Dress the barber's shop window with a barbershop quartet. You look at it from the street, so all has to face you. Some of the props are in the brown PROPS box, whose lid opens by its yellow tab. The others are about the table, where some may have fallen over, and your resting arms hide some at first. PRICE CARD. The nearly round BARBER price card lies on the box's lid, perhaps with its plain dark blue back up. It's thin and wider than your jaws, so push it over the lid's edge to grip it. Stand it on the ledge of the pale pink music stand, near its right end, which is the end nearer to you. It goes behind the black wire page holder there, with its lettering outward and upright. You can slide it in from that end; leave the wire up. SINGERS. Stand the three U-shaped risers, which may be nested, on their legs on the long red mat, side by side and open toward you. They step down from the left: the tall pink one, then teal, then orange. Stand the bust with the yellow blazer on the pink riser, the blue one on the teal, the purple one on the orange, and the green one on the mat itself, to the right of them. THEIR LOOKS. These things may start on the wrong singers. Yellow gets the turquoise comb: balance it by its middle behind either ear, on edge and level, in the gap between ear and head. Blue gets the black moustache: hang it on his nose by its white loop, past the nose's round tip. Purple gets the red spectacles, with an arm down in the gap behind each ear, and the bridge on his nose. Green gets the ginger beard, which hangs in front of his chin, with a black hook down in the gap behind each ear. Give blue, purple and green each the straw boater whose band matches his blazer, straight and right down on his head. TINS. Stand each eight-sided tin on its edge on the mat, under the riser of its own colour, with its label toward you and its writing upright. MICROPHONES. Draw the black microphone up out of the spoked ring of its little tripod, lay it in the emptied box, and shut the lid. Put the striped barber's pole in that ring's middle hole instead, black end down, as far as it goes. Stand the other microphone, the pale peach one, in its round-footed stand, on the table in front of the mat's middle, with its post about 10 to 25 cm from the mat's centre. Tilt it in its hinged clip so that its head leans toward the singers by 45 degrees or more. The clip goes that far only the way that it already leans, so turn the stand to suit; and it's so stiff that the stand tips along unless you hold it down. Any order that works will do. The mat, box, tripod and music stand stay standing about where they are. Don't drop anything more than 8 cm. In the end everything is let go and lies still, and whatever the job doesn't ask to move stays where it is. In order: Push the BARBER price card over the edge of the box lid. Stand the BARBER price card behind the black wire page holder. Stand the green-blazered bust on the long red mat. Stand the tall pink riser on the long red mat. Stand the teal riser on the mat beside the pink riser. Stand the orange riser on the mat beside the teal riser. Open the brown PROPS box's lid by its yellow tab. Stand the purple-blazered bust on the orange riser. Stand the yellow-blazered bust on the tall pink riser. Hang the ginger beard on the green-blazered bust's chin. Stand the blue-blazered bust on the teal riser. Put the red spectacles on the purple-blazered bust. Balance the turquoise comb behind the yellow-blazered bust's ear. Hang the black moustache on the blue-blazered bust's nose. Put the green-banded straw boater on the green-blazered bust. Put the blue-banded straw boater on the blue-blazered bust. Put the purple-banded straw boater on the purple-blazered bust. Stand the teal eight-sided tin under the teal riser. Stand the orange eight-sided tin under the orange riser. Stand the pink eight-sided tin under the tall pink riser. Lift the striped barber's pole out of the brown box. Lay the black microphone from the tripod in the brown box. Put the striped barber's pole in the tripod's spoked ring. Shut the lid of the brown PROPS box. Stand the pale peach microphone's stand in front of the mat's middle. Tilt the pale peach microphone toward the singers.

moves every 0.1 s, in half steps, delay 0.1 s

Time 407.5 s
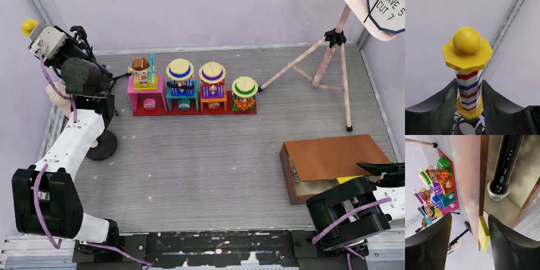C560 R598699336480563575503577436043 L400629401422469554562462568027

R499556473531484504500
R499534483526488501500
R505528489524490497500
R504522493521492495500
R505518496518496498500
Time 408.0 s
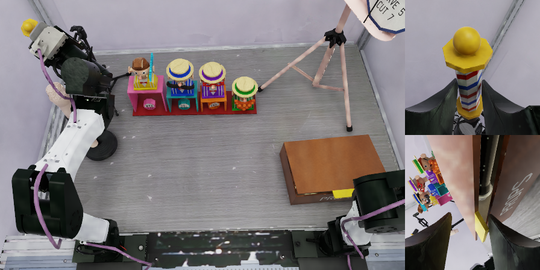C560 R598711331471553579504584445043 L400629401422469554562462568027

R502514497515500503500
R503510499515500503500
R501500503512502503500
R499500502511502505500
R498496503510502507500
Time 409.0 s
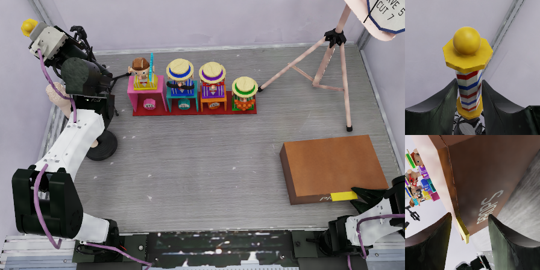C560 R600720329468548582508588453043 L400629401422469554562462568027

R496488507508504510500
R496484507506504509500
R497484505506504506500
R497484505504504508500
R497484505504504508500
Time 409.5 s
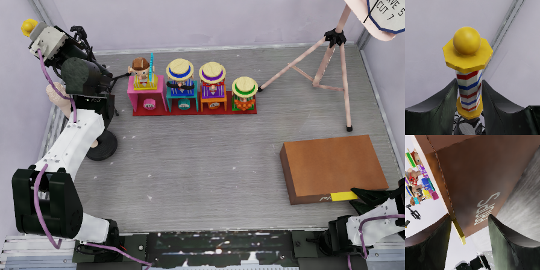C560 R600721329468546583508588454043 L400629401422469554562462568027

R495484504504504508500
R495484504504504508500
R493486503503502507500
R493488503503502507500
R494492501
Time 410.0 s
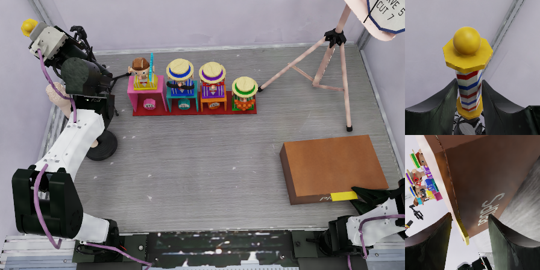C560 R600719330468544584506589455043 L400629401422469554562462568026

R497496501
hold
hold
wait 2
R522494481497500498500 L502510508497500501490
R546486464496502499500 L502520516494500501490
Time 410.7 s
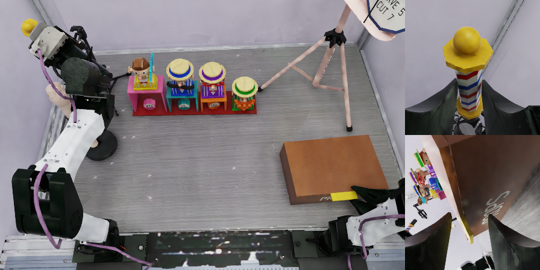C560 R599718330468543585504590456043 L400629401422469554562462568026

R545488465 L502518516
R532464473493494496500 L501524520493500500490
R504440486491490496500 L502528523492500502490
R497420491491488496500 L502530526492500502490
R490414508486490486500 L502532526490500501490
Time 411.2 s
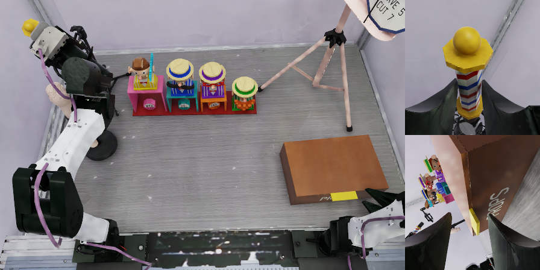C560 R607711326473543586504590456043 L400630402422470554562463569026

R476416525483490482500 L502532526492500502490
R468428534483492482500 L502528523492500502490
R464436546486494478500 L501526520493500500490
R468444555490498476500 L501520517494500501490
R476458554493500481500 L500516514
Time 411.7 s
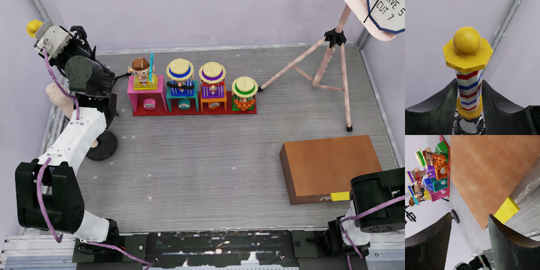C560 R600698332473554579522584450043 L400633403422471555562464570026

R477464559503500478500 L500516514
R480470566511498481500 L500516514
R485478562511496483500 L503516514
R477478567518492483500 L501514513
R478478572521492483500 L502506508
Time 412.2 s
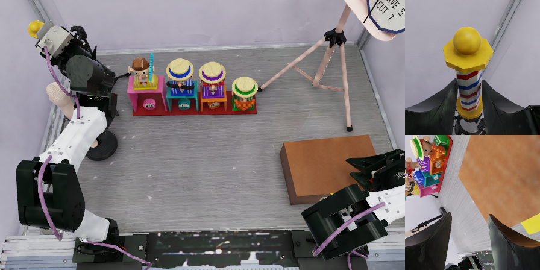C560 R591693341473557578535581453043 L400635405422472555562466571026

R484482567520492485500
R480474573524492482500 L501494498
R483468580527494482500 L501494498
R482470577527494482500 L501494498
R480468580528494483500 L501494498
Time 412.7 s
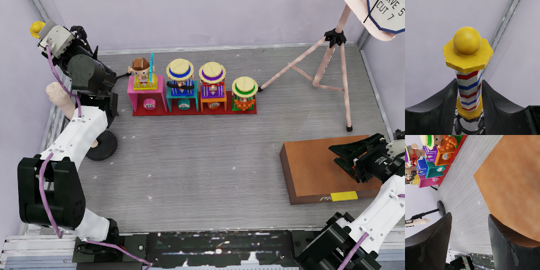C560 R580691350464551579545583467043 L400636405422472556562467571026

R482462584536498483500 L501494498
R484462581534498485500 L501496498
R473458583539496488500 L501496498
R471452586546496492500 L501496498
R475454577544498491500
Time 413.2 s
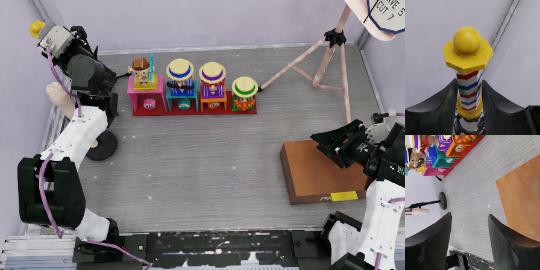C560 R570689359455542579549585482043 L400635405422472556562466571026

R469448578548496496500
R464438582553496497500
R473444573547498498500
R464442572550496500500
R460434574554496502500
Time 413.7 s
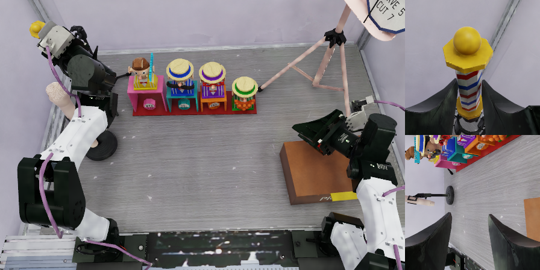C560 R559689368444530578548588501043 L400635405422472555562466571026

R445428579560492504500
R436424577563488506500
R461424565556498506500
R468420558558500507500
R471416550556502506500
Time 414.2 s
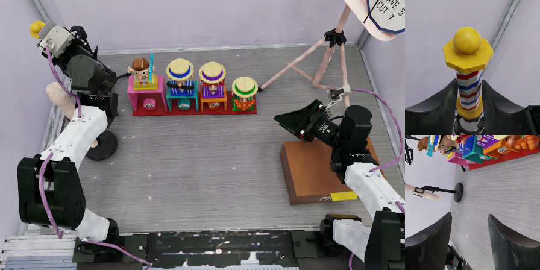C560 R547687377434516573543588520043 L400635405422472555562466571026

R468424548553500507500
R469430542548500508500
R478428540545502508500
R483424537542504509500
R485424533540504508500
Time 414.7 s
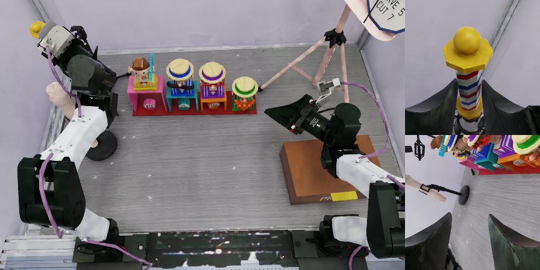C560 R541687381429506570539586532043 L400635405422472555562466571026

R486422532540504508500
R488422533540504508500
R487420534539504510500
R490420532538506508500
R494420527536506507500
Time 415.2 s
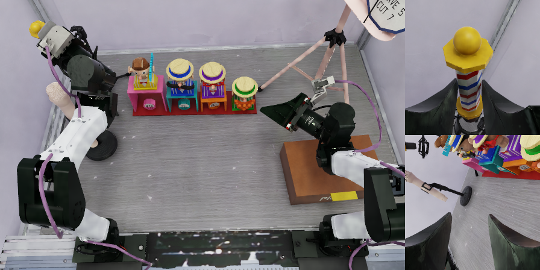C560 R538687383426502568537585538043 L400635405422472555562466570026

R498422525533508508500
R499424523532508507500
R500428522529508507500
R500430522529508507500
R501436520527508506500
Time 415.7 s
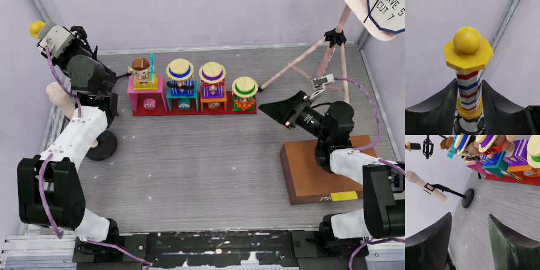C560 R537684384426499568536583541043 L400635405422472556562466570026

R503450514523508506500
R504468508515506503500
R503482502511504502500
R502490501
R501496498
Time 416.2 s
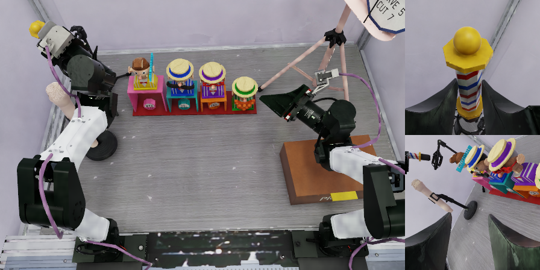C560 R538677387429489570536580549043 L400635405422472556562466570026

hold
R499506497
R499508497
R499508497
R499508497
R499508497
R499506497
R499508497
R499506497
R499506497
R499506497
R499506497
R499506497
R499506497
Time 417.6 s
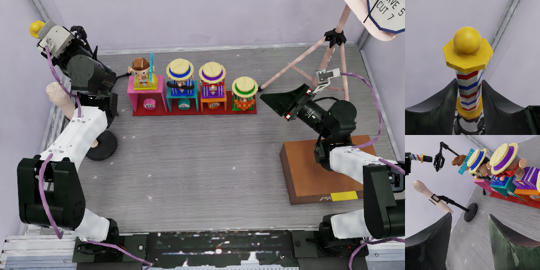C560 R538676387430489570536579549043 L400635405422472556562466570026

R499504497
R499504497
hold
hold
hold
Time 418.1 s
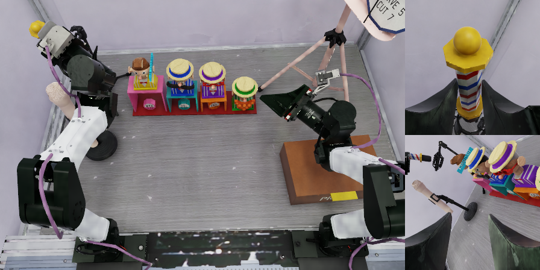C560 R538677386430490570536580548043 L400635405422472556562466570026

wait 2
L499506504
L500510507497500501490
L501514510
L503520514494500501490
L503520514
L502524518493500500490
L501528520492500502490
L499528519493500500490
L501530520492500502490
L501530520492500502490
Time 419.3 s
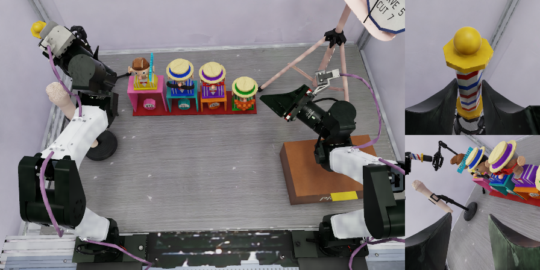C560 R538677386430490570536580548043 L400636406422472556562467571027

L502530518492500502490
L502526516493500500490
L501520513
L499518512
L499518512
L501518510
L501518510
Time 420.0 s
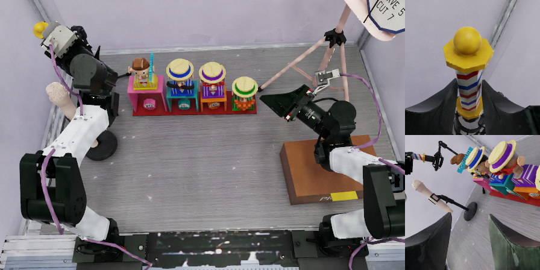C560 R538677386430490570536580548043 L400638407422473557563469571027

L500514507
L499508504
hold
hold
hold
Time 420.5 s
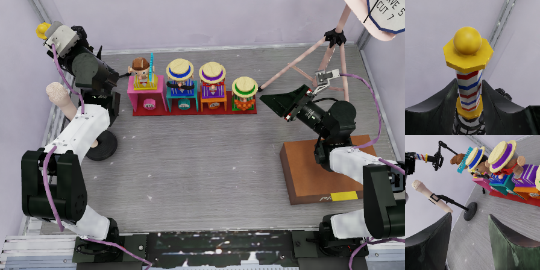C560 R538677386430490570536580548043 L400640409422474557563470572027

hold
L499506504499500502490
L499512509497500501490
L498520513494500501490
L499522516494500501490
L497520515494498501490
L497518512
L497510508
